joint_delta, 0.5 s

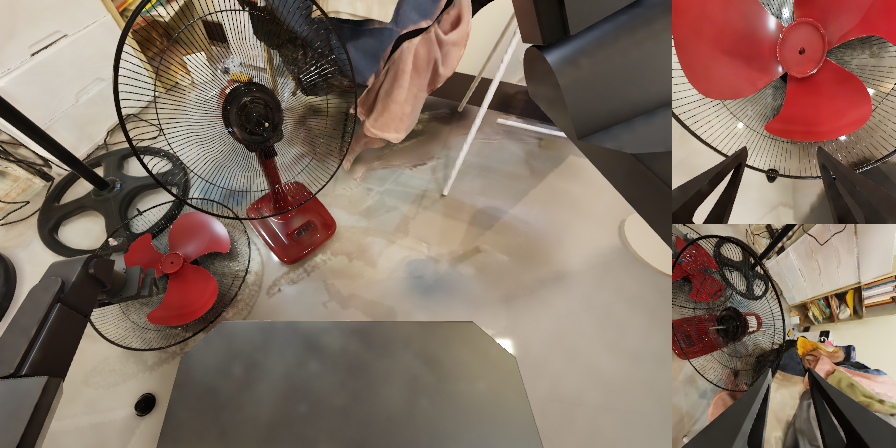R joints -80 4 36 -74 -32 68 62, 653 82 704, 50 65 -57, 61 21 77, 40. L joints -7 -35 9 75 35 -2 -74, 377 493 138, 3 3 -100, 23 -97 -2, 79. Torso joints 326. Base. Camera 219 23 756, 50 0 -87, 0 -100 0

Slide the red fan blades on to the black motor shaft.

R500500500500500500500499 L735528408266466530553501 B500500499
